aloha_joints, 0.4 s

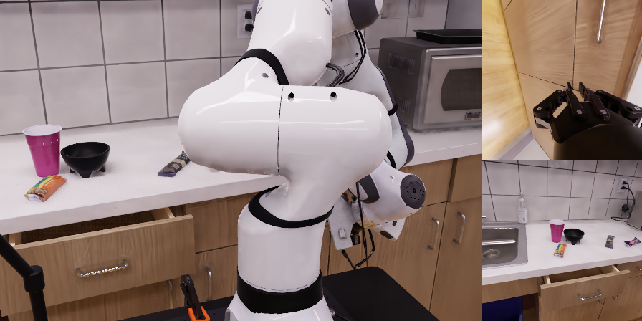R joints -29 53 -19 -114 123 125 -66, 488 -381 48, 79 4 -61, 61 2 79, 25. Camera -532 246 666, 88 -32 -35, -34 -94 0
[-0.509, 0.931, -0.328, -1.990, 2.146, 2.182, -1.151, 0.29]

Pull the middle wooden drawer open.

[-0.335, 0.649, -0.234, -2.333, 2.408, 2.286, -1.320, 0.29]
